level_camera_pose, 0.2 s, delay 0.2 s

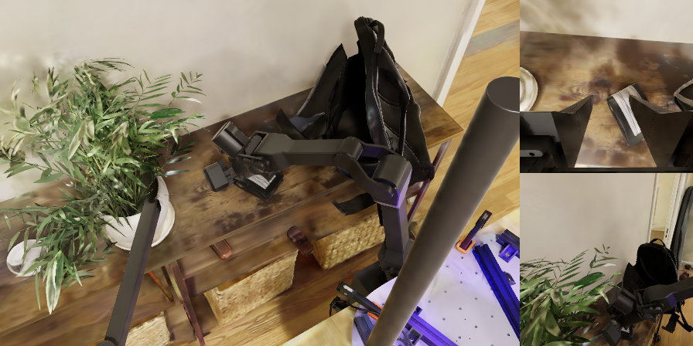R -67 972 722, -30 79 53, 86 -1 51, 53. Camera 1060, 0 81 58, 100 1 0
R483743430470579553586499551053

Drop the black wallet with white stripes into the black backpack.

R477749441472579555588499547080
